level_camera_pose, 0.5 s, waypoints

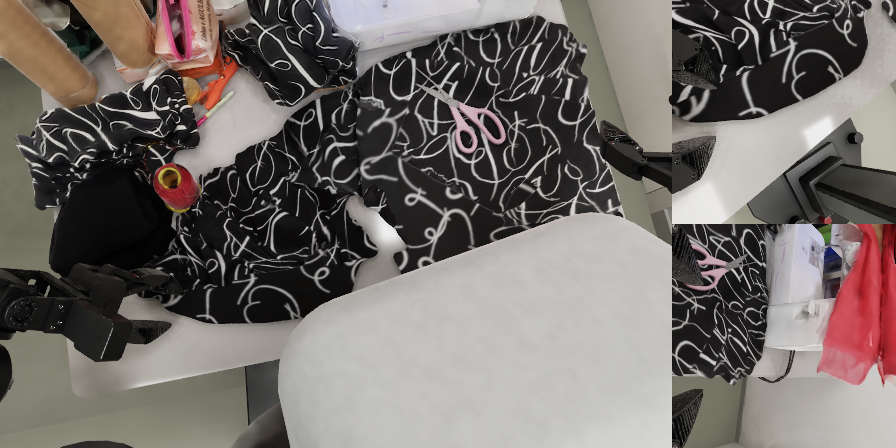R 378 636 264, -27 59 76, 94 -1 34, 92. L -245 793 14, 48 88 -5, -36 14 -92, 45. Camera 824, 0 98 18, 100 0 0
R595659316473559576594499534092 L439698253548588495464514408045

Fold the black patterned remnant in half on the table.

L439702254548588495464515408044
